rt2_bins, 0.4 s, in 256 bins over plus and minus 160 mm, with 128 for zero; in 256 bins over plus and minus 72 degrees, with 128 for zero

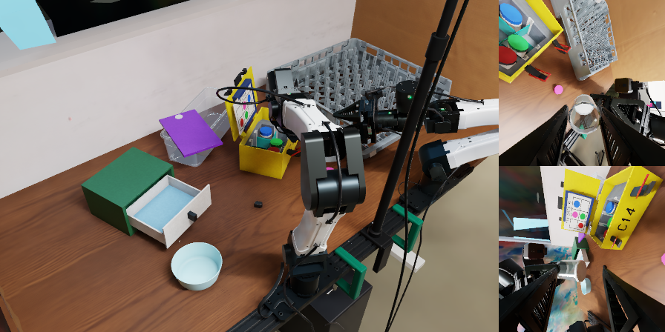R 215 -79 217, 79 56 -24, -8 -29 -95, 59. L 246 -6 234, 17 -79 -58, -31 -61 73, 39. Camera -356 698 881, 58 -48 -66, -63 -77 0

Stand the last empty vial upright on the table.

0 123 123 73 73 134 138 98 109 164 52 181 112 109 255
